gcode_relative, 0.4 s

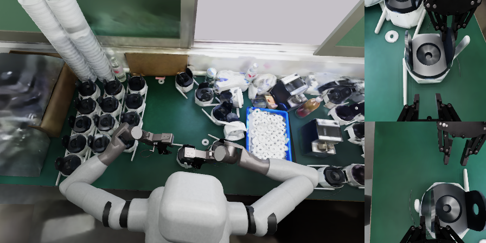R 253 -26 106, 4 53 -85, 100 -6 0, 13. L 315 90 98, -9 -65 -75, -99 13 0, 28. Camera 30 34 1145, 40 0 -92, 4 -100 2

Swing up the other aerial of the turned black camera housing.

T1 G91 G1 X0.0 Y0.0 Z0.0 A0.0 B0.0 C0.0 S0.0
T2 G91 G1 X49.3 Y12.1 Z-42.9 A8.3 B-1.2 C-0.2 S28.7
